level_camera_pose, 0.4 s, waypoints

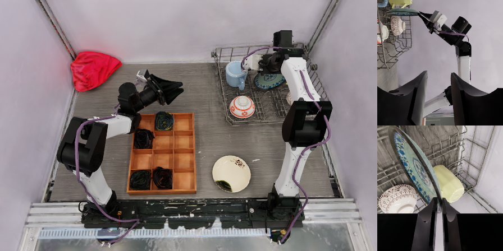R 340 776 717, -1 81 58, 0 -58 81, 5. L -52 718 573, 82 -5 58, -8 -100 3, 30. Camera 965, -2 87 49, 100 2 0
R585694429499581558500442581005 L487679393582495558492400503030

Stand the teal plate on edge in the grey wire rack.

R586698428499581559501441581000 L487679393582495557492400503030
